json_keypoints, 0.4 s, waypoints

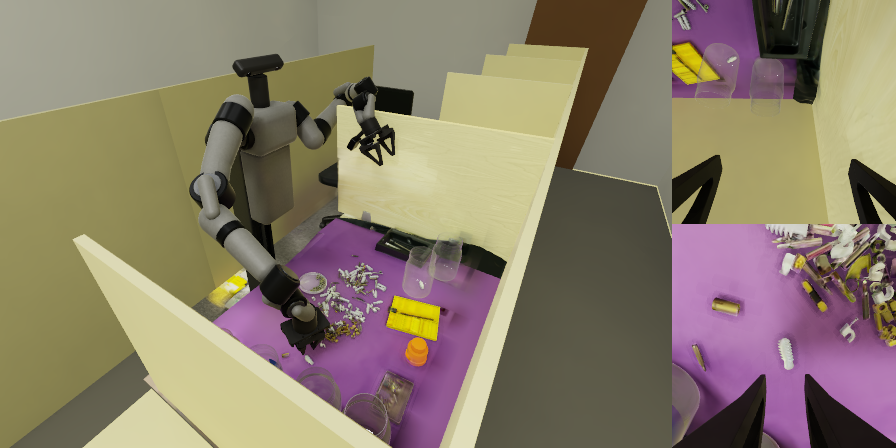R 448 -387 55, 0 0 -100, 41 91 0, 26. L 360 172 343, 57 3 -82, -2 100 3, 89. Camera 785 -761 769, -46 69 -56, 83 56 0
{"right": {"points": [448.2, -387.5, 174.6, 438.8, -408.0, 54.5, 457.7, -366.0, 54.7]}, "left": {"points": [291.0, 168.8, 441.4, 358.8, 226.8, 344.4, 360.5, 118.1, 341.6]}}

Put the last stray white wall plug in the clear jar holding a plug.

{"right": {"points": [451.1, -387.1, 135.8, 443.7, -408.9, 15.7, 460.1, -365.3, 15.8]}}
